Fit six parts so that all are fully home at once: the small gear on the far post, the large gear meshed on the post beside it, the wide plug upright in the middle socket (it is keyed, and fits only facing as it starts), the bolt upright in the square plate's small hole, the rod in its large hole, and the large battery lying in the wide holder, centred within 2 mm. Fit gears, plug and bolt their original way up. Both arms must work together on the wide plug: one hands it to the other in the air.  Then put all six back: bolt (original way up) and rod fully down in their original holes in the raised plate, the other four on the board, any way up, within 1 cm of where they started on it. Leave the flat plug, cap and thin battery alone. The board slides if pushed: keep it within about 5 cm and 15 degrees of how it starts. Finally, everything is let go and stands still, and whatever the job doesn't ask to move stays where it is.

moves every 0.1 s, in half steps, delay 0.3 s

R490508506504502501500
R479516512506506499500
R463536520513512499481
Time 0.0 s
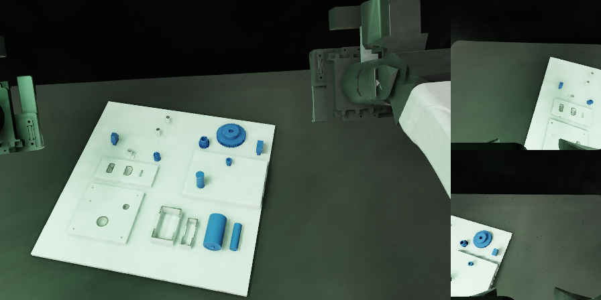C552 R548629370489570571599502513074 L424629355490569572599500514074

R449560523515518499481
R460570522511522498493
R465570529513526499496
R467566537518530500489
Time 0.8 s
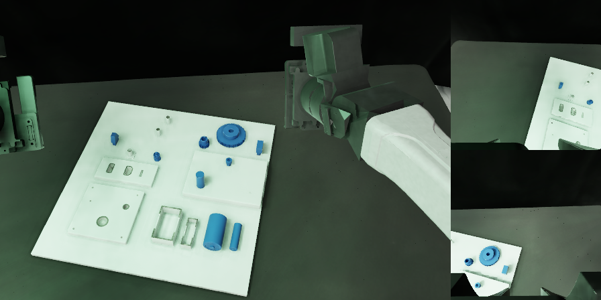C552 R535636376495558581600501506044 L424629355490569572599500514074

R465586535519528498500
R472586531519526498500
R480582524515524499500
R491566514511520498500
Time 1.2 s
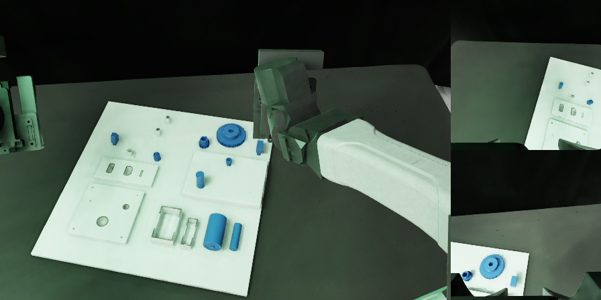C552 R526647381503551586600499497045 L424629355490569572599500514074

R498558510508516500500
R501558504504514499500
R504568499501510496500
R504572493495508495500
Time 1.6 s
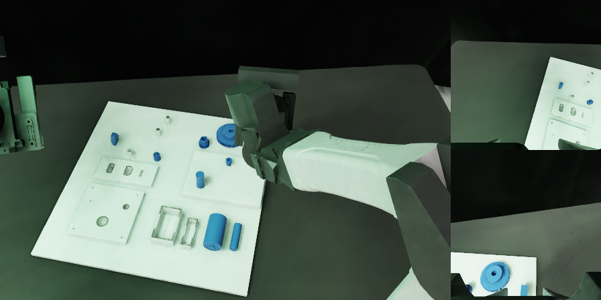C552 R520655386510544589599500489045 L424629355490569572599500514074

R505570487495506495500
R505562487495506495500
R508562485493504494500
R509564486492504492500
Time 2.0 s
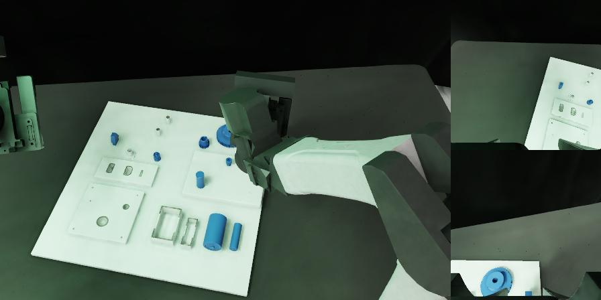C552 R519658388513540591599502485045 L424629355490569572599500514074

R512568484492504492500
R514566483490504491500
R515560481490502491500
R513552480489502493500
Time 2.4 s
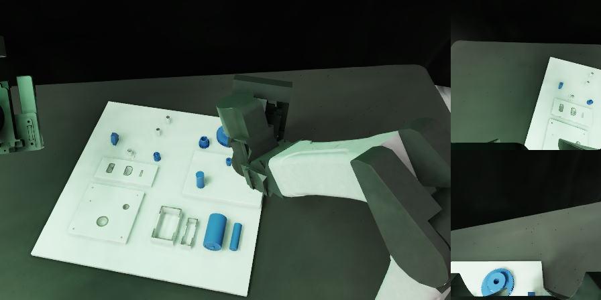C552 R518660389514538592599503484045 L424629355490569572599500514074

R513550480489502493500
R513550480490502491500
R513552480490502491500
R512546482490502491500
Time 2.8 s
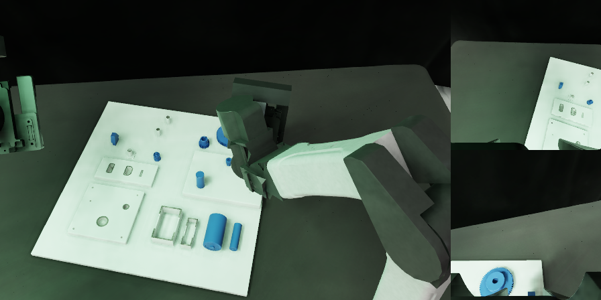C552 R518661389514538592599503484045 L424629355490569572599500514074

R507530487493502494500
R503508495
hold
hold
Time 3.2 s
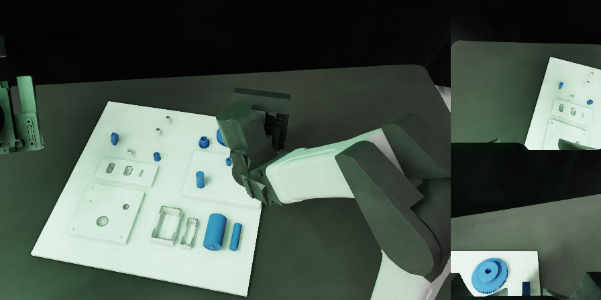C552 R520667387516541590599499483045 L424629355490569572599500514074

hold
R500504500
R502508500
R501518504
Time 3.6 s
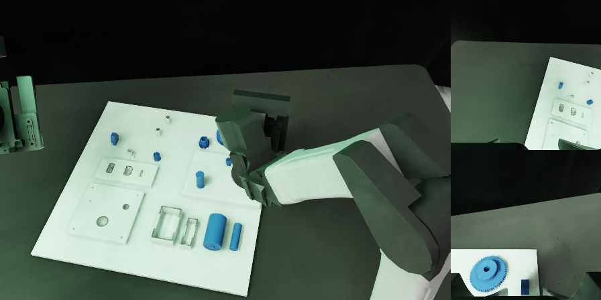C552 R520667387516541590598499482045 L424629355490569572599500514074

R503526507
R503524507
R502518509
R500510510
R499510514503500505500
R499512512
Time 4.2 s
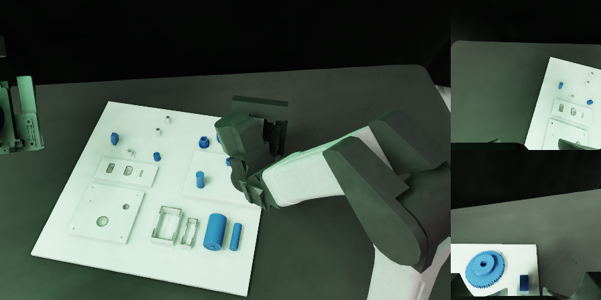C552 R520671386517543589598497482045 L424629355490569572599500514074

R502512511
R502510511
R502506511
R502502509
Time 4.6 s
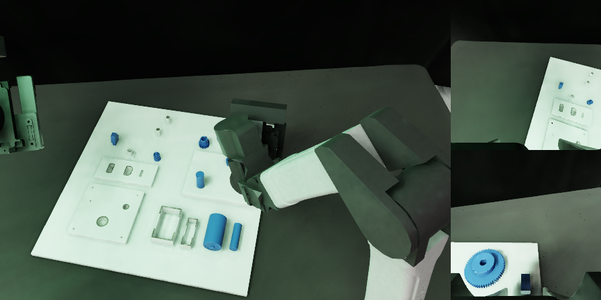C552 R520673387517542589598498482045 L424629355490569572599500514074

R502500509
R502500509
R503500507
R501502506
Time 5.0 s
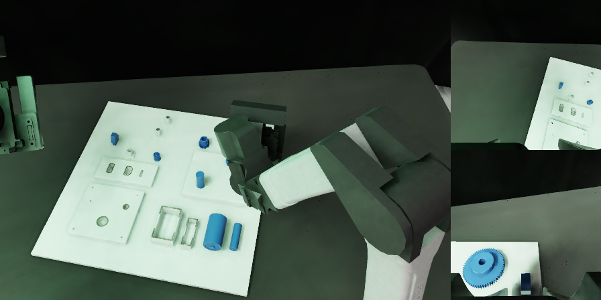C552 R520674387517542589598498482045 L424629355490569572599500514074

R497502503
R498504501
hold
hold
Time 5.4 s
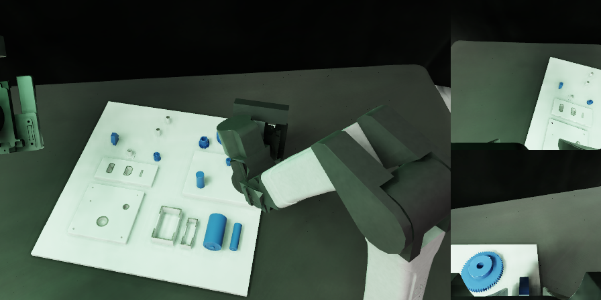C552 R521674388517541589598499482045 L424629355490569572599500514074

hold
hold
R500500498500502498460
R500500498500502498460
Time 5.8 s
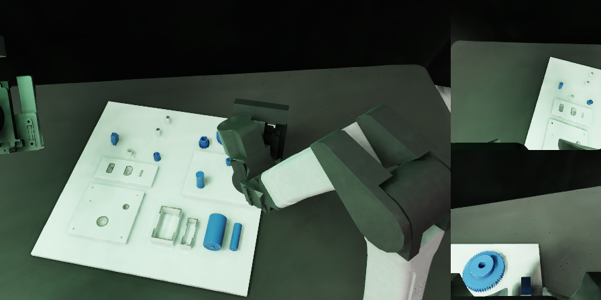C552 R520674388516542589598500483045 L424629355490569572599500514074

R500500498500502498469
R500498498500502498490
R502498499500502498491
R502498500500502498491
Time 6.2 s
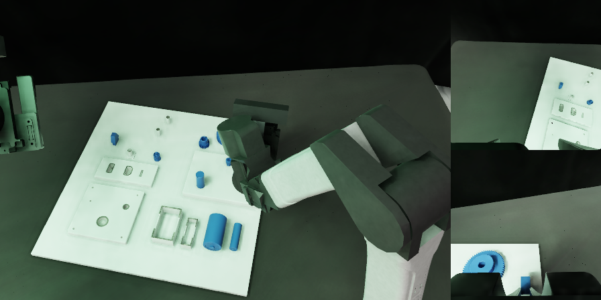C552 R520675388516542589598500483010 L424629355490569572599500514074

R504500501
R502494500
R502486500
R500470500
R500456500
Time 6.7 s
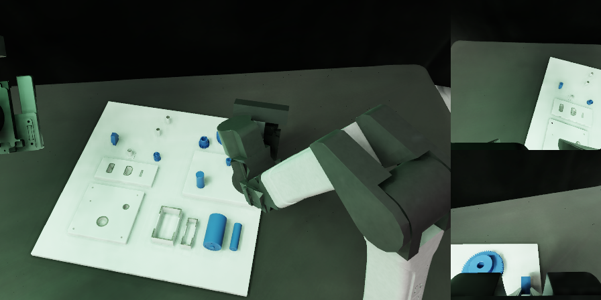C552 R520675388517542589598500482010 L424629355490569572599500514074

R500436502
R497418503
R486406499505496505491
R476406488505492505491
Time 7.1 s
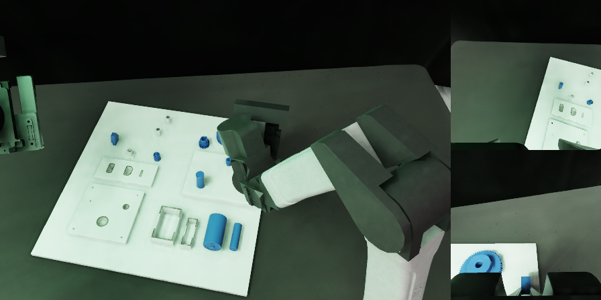C552 R521674388518542589598498481010 L424629355490569572599500514074

R461422464503486503491
R443436446503478503491
R445446446504480501491
R450456441502480500491 L503502495496498499500
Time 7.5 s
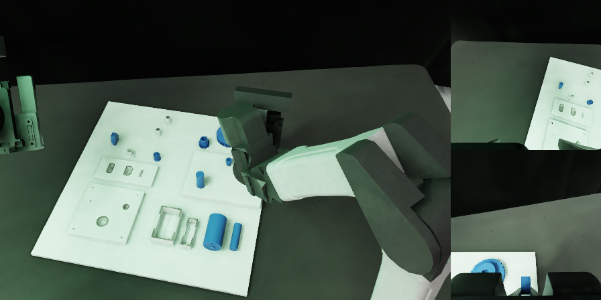C552 R520665387516541590598499483010 L424629355490569572599500514074

R458468433500480498491 L507504489492498498500
R459476427499480496491 L509504486488496497500
R456474424501480496491 L517510473479492493491
R456470426502480499491 L523520462469490493491
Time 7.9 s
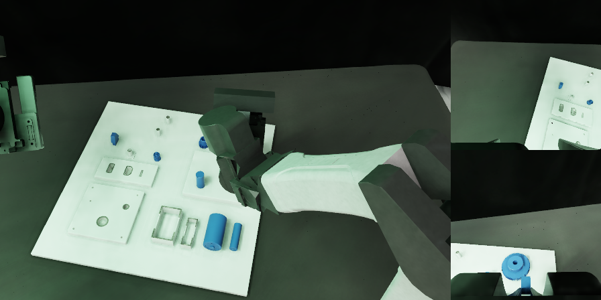C552 R509658380504539592600502494010 L424629355490569572599500514074

R459470429502480499491 L525530454463486491500
R459470429502480499491 L527540447455484490496
R457470428502480499491 L527544438451482491492
R459470429502480499491 L525540438451482491500
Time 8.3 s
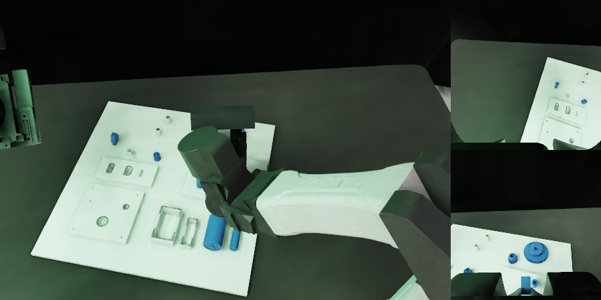C552 R500656369493537592600501507010 L427626353491571570599498515064

R459470429502480499491 L526538434451482491496
R460470431504482501491 L524536432451480491492
R460468433504482501491 L524536434450482493500
R456468432504480501491 L528534431448480492495
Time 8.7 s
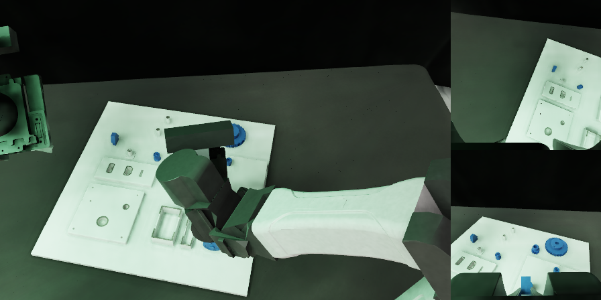C552 R490652358481536592598500520010 L432629348492582557598495521056

R454468432503480503491 L533534428445480491493
R465466449503486503491 L527528436452482493500
R474478463503490505491 L542526450458484494500
R479490477503494505491 L560522465460484495495
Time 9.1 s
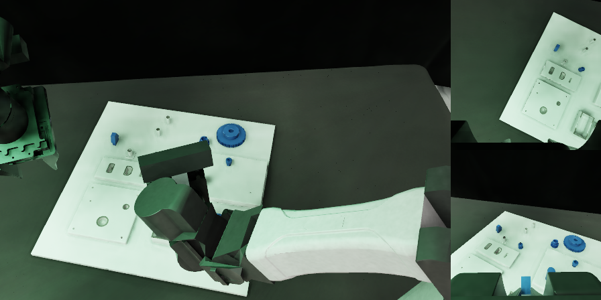C552 R482652347471534589595498532010 L436631342493591541596495529045

R485496486503496505491 L579520487468488497500
R488500491503498505491 L581518506476490498500
R493506496 L575518513484490500500
R497504497 L572514519487490503500
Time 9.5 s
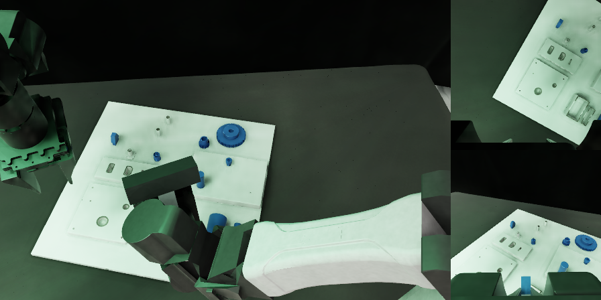C552 R478651341465534588593498538010 L444633338495597526594496534041

R497500497 L571514523489490504500
R495496497 L572516527488490506500
R495494497 L544518514488490506500
R495496495 L537524509488492507500
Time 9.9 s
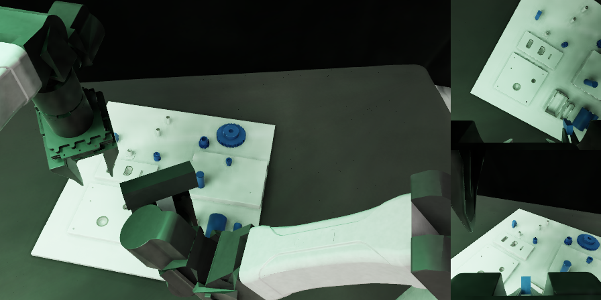C552 R477653341465533588593498538010 L458634342497598522594495534041

R497496495 L532526503488492507500
R497498495 L537526509488494507500
L534526504488496507500
L522532495488496507500
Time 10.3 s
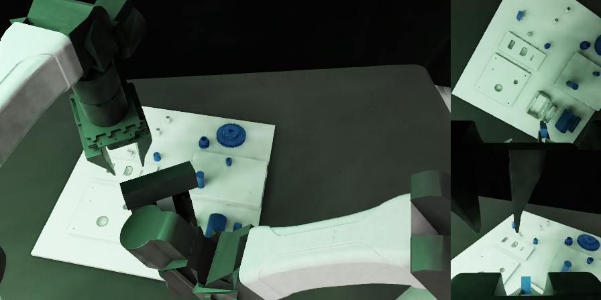C552 R477652341465532588593498538010 L468634347497598521593495536041

L509536488490494508500
L505538487490496508500
L503544486490496508500
L504542491492498506500
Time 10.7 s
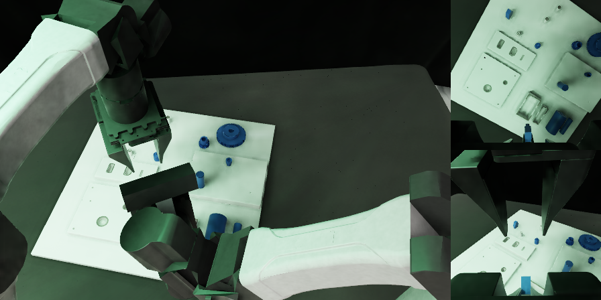C552 R477652340464532588592499538010 L474636349498598521593495537041

L502542490492498506500
L502540492495498505500
L500538490495498505500
L498530491497498505500
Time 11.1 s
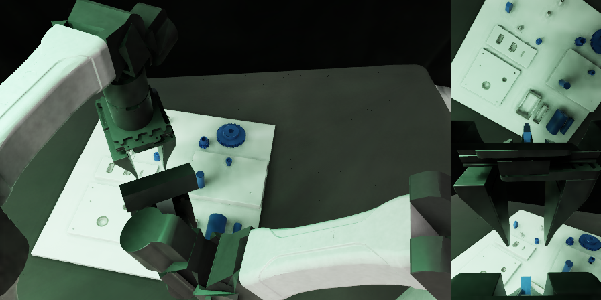C552 R477652340464532588592499538010 L475639348497598519593496537041

L497520493
L497514495
L497512493
L496512491497498505500
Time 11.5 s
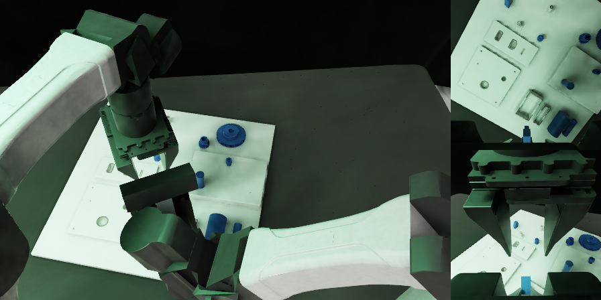C552 R477652340464532588592499538010 L476642347496598517593497538041

L496510491
L497506495
L497504497
hold
